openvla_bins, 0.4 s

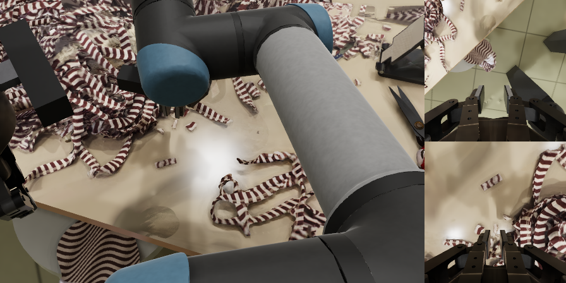R -65 -58 865, 0 52 85, -97 -21 12, 14. L -195 47 519, 1 52 85, 50 74 -45, 28. Camera 768, 0 -52 -85

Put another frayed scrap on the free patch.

128 130 131 128 128 128 43 128 128 128 128 128 128 84
